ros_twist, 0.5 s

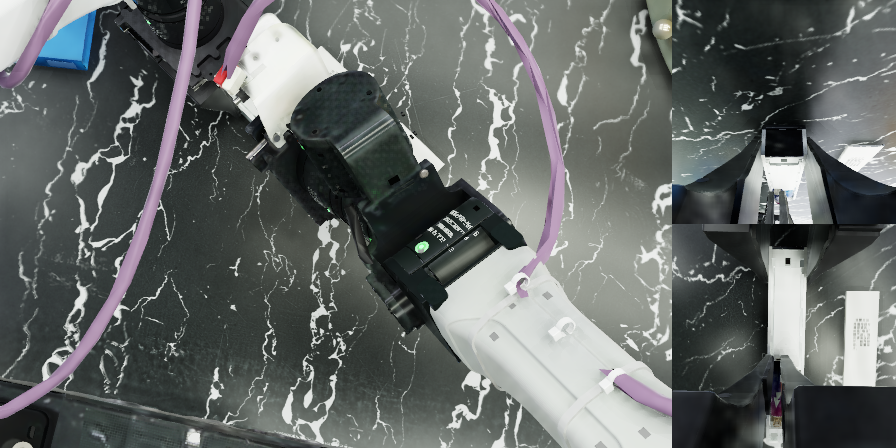R 293 58 45, 39 62 -68, 85 -53 1, 7. L 340 121 15, -7 -10 -99, 84 -54 0, 28. Camera 143 -9 767, 13 3 -99, 22 -98 0

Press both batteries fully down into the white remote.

right_twist: {linear: {x: 0.011, y: 0.014, z: 0.006}, angular: {x: 0.01, y: -0.01, z: -0.01}}
right_gripper: {position: 0.006}
left_twist: {linear: {x: 0.000, y: -0.001, z: 0.000}, angular: {x: 0.00, y: 0.00, z: 0.00}}
left_gripper: {position: 0.018}
